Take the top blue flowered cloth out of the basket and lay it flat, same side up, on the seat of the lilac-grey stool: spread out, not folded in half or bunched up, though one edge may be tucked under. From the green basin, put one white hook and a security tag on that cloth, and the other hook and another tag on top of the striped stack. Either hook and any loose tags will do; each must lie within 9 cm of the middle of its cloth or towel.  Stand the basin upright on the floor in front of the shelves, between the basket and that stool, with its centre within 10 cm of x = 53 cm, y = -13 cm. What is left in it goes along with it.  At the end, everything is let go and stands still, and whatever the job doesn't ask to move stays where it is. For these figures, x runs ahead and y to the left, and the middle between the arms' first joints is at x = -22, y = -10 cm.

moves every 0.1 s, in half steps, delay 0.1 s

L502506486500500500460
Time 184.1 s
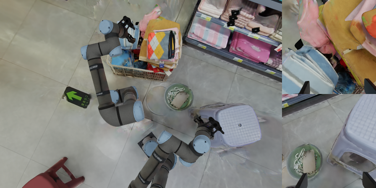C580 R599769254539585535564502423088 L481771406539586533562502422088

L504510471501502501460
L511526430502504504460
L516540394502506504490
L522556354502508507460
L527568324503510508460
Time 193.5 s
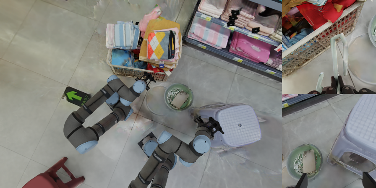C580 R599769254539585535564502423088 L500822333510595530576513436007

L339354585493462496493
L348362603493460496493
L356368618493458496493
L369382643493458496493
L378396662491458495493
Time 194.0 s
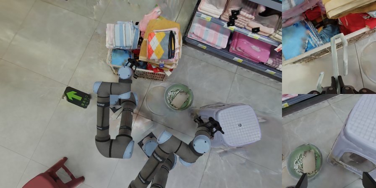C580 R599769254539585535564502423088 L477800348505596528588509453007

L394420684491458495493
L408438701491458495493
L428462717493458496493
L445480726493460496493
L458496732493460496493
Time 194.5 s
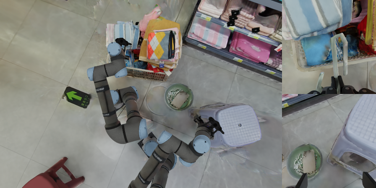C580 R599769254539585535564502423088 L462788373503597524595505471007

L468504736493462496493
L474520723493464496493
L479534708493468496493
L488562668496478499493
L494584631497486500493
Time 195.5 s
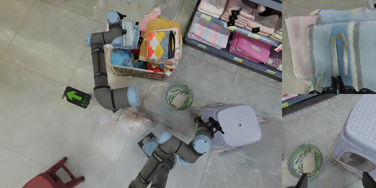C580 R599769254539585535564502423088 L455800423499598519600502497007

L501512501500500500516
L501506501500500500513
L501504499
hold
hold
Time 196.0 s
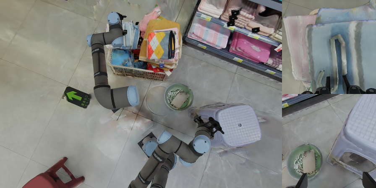C580 R599769254539585535564502423088 L455802424499598519600502497023

hold
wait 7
L498486496
L499470492
L501438463
L503408436500502500500
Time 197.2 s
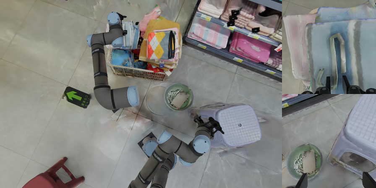C580 R599769254539585535564502423088 L456801423499598519600502497023

L510414386499512501500
L516428346496522502500
L524454310496528502500
L528478287495532503500
L532494277495534503500
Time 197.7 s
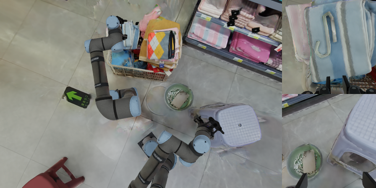C580 R599769254539585535564502423088 L457790405500598518599502489023

L532502270495536503500
L541512269495538503500
L548522270495538503500
L564538279495540503500
L577552285495540503500
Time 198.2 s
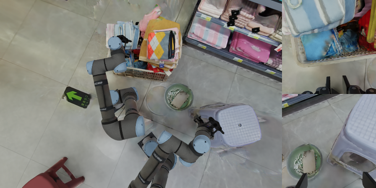C580 R599769254539585535564502423088 L462789374501599516596504473023

L597572303495542503500
L610588315493542505500
L626606339493542505500
L637620357493542505500
L647630379495540503500
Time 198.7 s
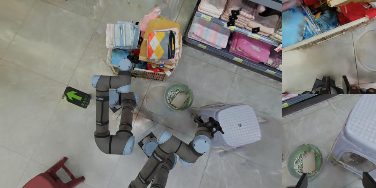C580 R599769254539585535564502423088 L478800341502599512587504451023

L655640394495540503500
L661646408495538503500
L663652415495538503500
L665656422495538503500
L666660427495538503500
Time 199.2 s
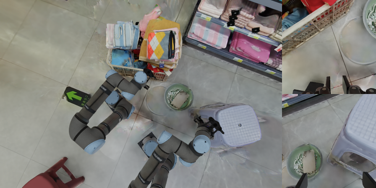C580 R599769254539585535564502423088 L502821327503600508575504434023

L666662433495536503500
L665664437495536503500
L665666443495536503500
L665668449495536503500
L663672454495536503500
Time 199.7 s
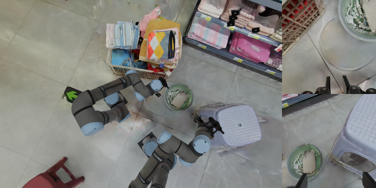C580 R599769254539585535564502423088 L527844318502600505561503421023

L663670460495536503500
L662672464495536503500
L662674467495538503500
L653682469495536503500
L644690473495534503500
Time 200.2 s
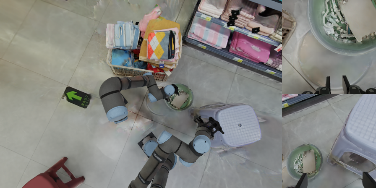C580 R599769254539585535564502423088 L551870312501600502545502411023

L608694478496524502500
L573696484497516500500
L542664489497510500500
L521634494
L511588496
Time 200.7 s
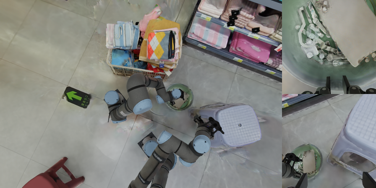C580 R599769254539585535564502423088 L566895309500600500534500406023

L504554498
L501528499
L501514499
L501508499
L501504499
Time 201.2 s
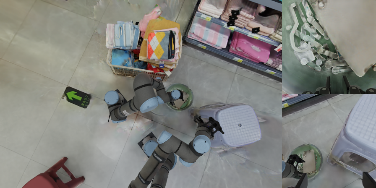C580 R599769254539585535564502423088 L567906309500600500533500406023

hold
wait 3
L500510500
L501522499
L503538500
L503552500
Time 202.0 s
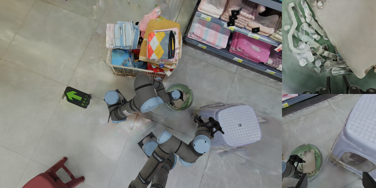C580 R599769254539585535564502423088 L567907309500600499533499405023

L503554500
L501552499
L500538500
L500524500
L500512500501498499477
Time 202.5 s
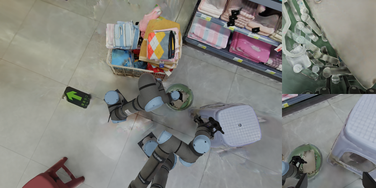C580 R599769254539585535564502423088 L568914309500600499532499405023

L500506500501498499477
L500502500500498500477
hold
L497502500501500501486
L497502500501500501487
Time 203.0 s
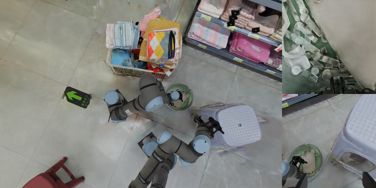C580 R599769254539585535564502423088 L568915309501600500533499406013

L497502500501500501487
L497500500500500500487
hold
hold
hold
hold
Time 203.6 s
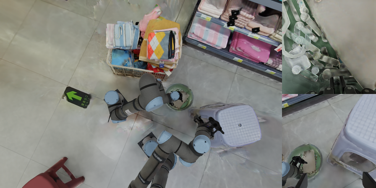C580 R599769254539585535564502423088 L568915309501600500533500406013

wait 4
L499484501
L499470501
L499436501
L501406501
L499366501
L493334502
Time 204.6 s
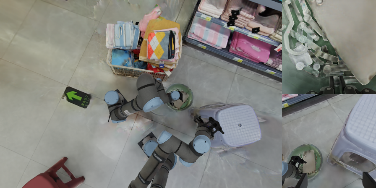C580 R599769254539585535564502423088 L568911308500600500533500406013

L464314508500494500490
L434304514501486499490
L398308522501478499490
L371318528503470497490
L355326532504468498490
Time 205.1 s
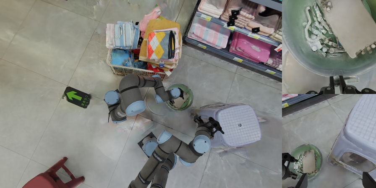C580 R599769254539585535564502423088 L561883310500600500538500407013

L343332532505466497490
L339336534505464497490
L336336534504464496490
L335338533504464496490
L335338533503464497490
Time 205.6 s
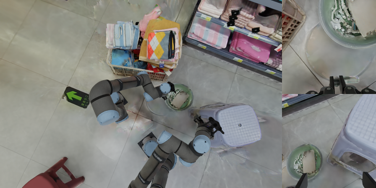C580 R599769254539585535564502423088 L538857315502600503553502416013

L335340533503464497490
L335340533504462498490
L335338539505462497490
L340336545505460497490
L343334554505462497490
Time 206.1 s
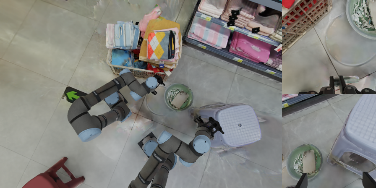C580 R599769254539585535564502423088 L514832321502600505569502428013

L348334560504462496490
L354336574504464496490
L359336584504466496490
L372342603504466496490
L383348621505466497490
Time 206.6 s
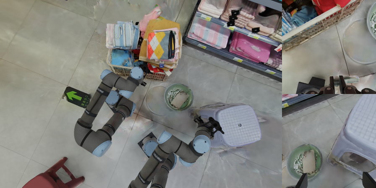C580 R599769254539585535564502423088 L491808332503600508582502443013

L397366647505466497490
L408384667505466497490
L421410689505464497490
L431430706505460497490
L443450719505460497490
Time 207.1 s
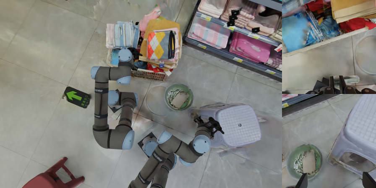C580 R599769254539585535564502423088 L477789355503599510591502458013

L453466725505460497490
L460482729505460497490
L468492733505462497490
L470500733505462497490
L472504734505464497490
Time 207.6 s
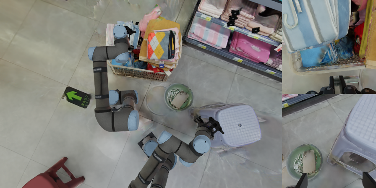C580 R599769254539585535564502423088 L470784388502599513598501478013

L477518720505466497490
L480532704504470498490
L485558662503478497490
L491578625501486499490
L494580583501492499490
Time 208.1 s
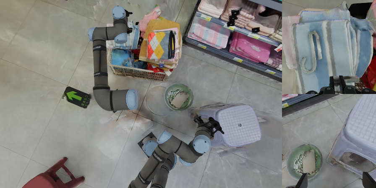C580 R599769254539585535564502423088 L467788420501599515600500494013

L498574551
L499556526500498500514
L499534513500500500511
L500518506500500500511
L500508503500500500511
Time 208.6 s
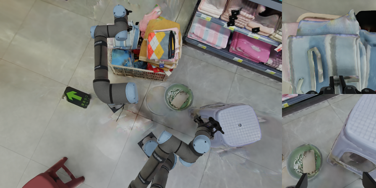C580 R599769254539585535564502423088 L466798428500599515600500497013

L500504500500500500510
hold
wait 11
L500484500
L500468500
L489426504
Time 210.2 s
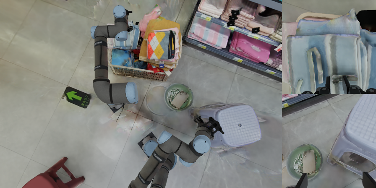C580 R599769254539585535564502423088 L466798428500599515600500497024

L478388504
L431382506497498500500
L389386508494494500500
L343410511493490499500
L310432513490488499500
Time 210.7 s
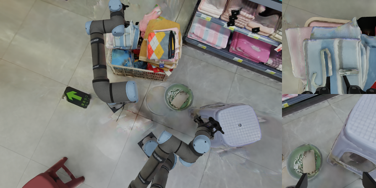C580 R599769254539585535564502423088 L461785429500599515600500497024

L287448515489486498500
L276458515487486499500
R491508510500504503460 L268462512487486499500
R481516521500510506460 L267466507487486499500
R455542548501524514460 L265468498487486499500
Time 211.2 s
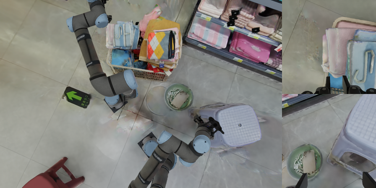C580 R599769254539585535564502423088 L432776431500600509600500504024

R431566575503536521490 L264472489487484499500
R404588602502548528464 L265474476487484499500
R386606623503558532478 L266476466487484499500
R372616635502564537492 L267480452490482499500
R366624643504568538492 L270482441493480499500
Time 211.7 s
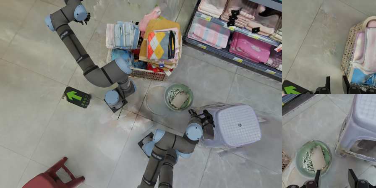C580 R588779267534589529547510412045 L393771429500600502599500513024

R362626645502570540500 L274486426496480499500
R360628646502570540500 L278488413499478499500
R357628646504570541500 L284492400500478500500
R355626646504570541500 L288494390500478500500
R347622645504572541500 L297496377500478500500
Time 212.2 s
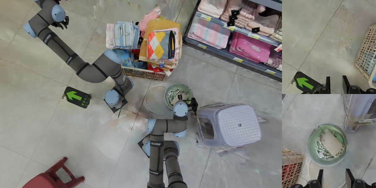C580 R570796286525595521514518403040 L362769420500600500598500522024

R342618643503572542500 L303498366500480500500
R332608639502576540500 L314498354500480500500
R323600634501580535500 L323500344500480500500
R314586626499586528500 L335502330500478500500
R306574623496592523500 L346502321500478500500
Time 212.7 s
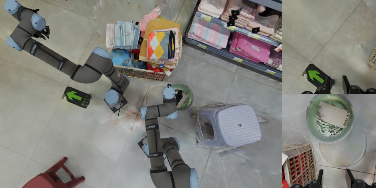C580 R547813308511598516472518406040 L332768401500600500595500532024

R296560613494596519500 L358504310500476500500
R290552608492598515500 L367504303500476500500
R282544601491600513500 L382506295500476500500
R281538597491600513500 L392506290500476500500
R281536597491600513500 L404506282500478500500
